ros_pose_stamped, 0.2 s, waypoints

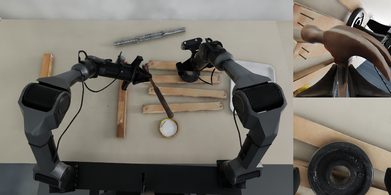R 422 -199 60, 22 6 -97, 27 -96 0, 106. L 360 -6 109, 4 -87 -49, 38 -44 81, 13. Camera 1 4 851, 34 -1 -94, -2 -100 0
right_pose: {position: {x: 0.4215, y: -0.1989, z: 0.0602}, orientation: {x: -0.985, y: -0.133, z: -0.113, w: 0.016}}
right_gripper: {position: 0.1061}
left_pose: {position: {x: 0.3604, y: -0.0057, z: 0.1092}, orientation: {x: 0.844, y: 0.178, z: -0.083, w: 0.500}}
left_gripper: {position: 0.0130}

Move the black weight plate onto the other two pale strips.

right_pose: {position: {x: 0.4223, y: -0.1997, z: 0.0715}, orientation: {x: -0.984, y: -0.135, z: -0.116, w: 0.014}}
right_gripper: {position: 0.1064}
left_pose: {position: {x: 0.3594, y: -0.0048, z: 0.0986}, orientation: {x: 0.847, y: 0.186, z: -0.085, w: 0.491}}
left_gripper: {position: 0.0000}
